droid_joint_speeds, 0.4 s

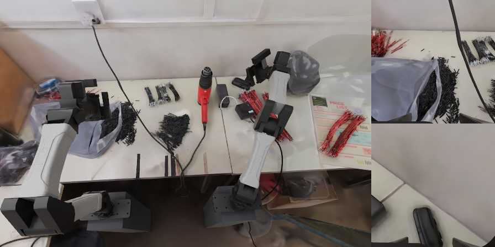R joints -24 149 141 -41 -40 -46, 605 -441 98, 72 39 -57, 56 -82 14, 70. L joints 0 72 69 -42 0 -1, 331 270 216, 71 0 -70, 1 -100 1, 74. Camera -109 -43 877, 50 -3 -87, -6 -100 1

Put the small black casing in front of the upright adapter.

[0.00, -0.02, -0.04, 0.03, 0.00, 0.00, 0.04, 0.00, 0.00, 0.00, 0.00, 0.00, 0.00, 0.00]
